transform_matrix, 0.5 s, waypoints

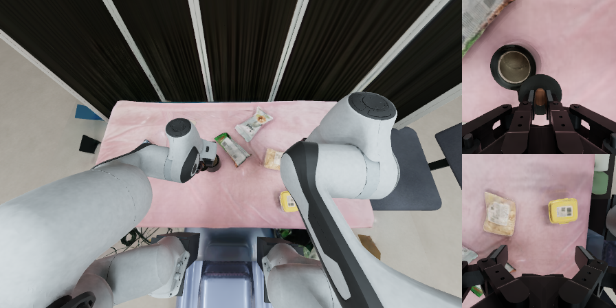R 322 -240 301, -2 -1 -100, -100 -2 2, 85. L 381 131 126, 2 -1 -100, -100 6 -2, 12. Camera 142 -28 851, 37 3 -93, 6 -100 -1
right matrix: 0.022 -0.999 -0.022 0.322 -1.000 -0.022 -0.006 -0.240 0.006 0.023 -1.000 0.301; gripper: 0.085
left matrix: -0.057 -0.998 0.019 0.381 -0.998 0.057 -0.006 0.131 0.005 -0.020 -1.000 0.126; gripper: 0.012

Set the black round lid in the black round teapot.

left matrix: -0.048 -0.999 -0.003 0.418 -0.999 0.048 0.002 0.104 -0.002 0.003 -1.000 0.124; gripper: 0.000
